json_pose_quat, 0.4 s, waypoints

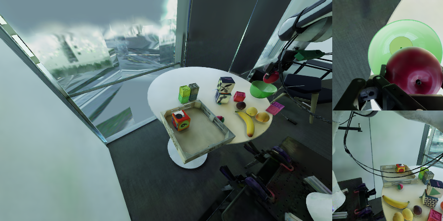R 482 -483 157, -1 -1 -100, 33 94 -1, 72. Camera 311 446 516, 59 -37 -72, -54 -84 -1
{"arm": {"position": [0.482, -0.483, 0.157], "rotation": [0.003, -0.168, -0.986, 0.007], "gripper": 0.072}}

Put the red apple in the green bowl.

{"arm": {"position": [0.483, -0.484, 0.110], "rotation": [0.000, -0.163, -0.987, 0.000], "gripper": 0.032}}
